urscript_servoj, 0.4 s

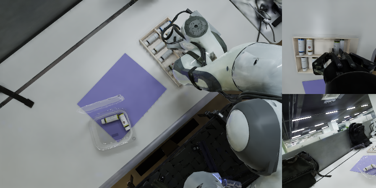R joints -49 38 11 -119 -38 158 -98, 460 -360 42, -1 -16 -99, -100 -1 1, 22. Camera 361 1 1001, 9 -8 -99, -66 -75 0
servoj([-0.8611, 0.6647, 0.1893, -2.0851, -0.6553, 2.7563, -1.7055])
rq_move(186)

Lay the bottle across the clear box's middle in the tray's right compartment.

servoj([-0.9520, 0.7517, 0.2754, -1.9972, -0.5857, 2.7094, -1.8136])
rq_move(140)
